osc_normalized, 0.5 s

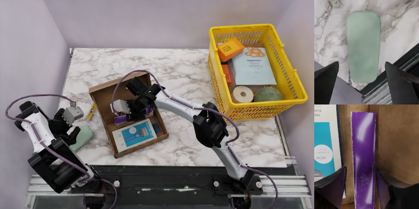R 306 158 68, -8 59 -80, 92 36 18, 48. L 193 419 107, 31 -34 -89, -73 -68 0, 80. Camera -131 38 983, 48 0 -88, 0 -100 0

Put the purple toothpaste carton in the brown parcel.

[-0.091, -0.050, 0.283, -0.009, -0.073, -0.010, -0.20, 0.000, 0.000, 0.000, 0.000, 0.000, 0.000, -1.00]
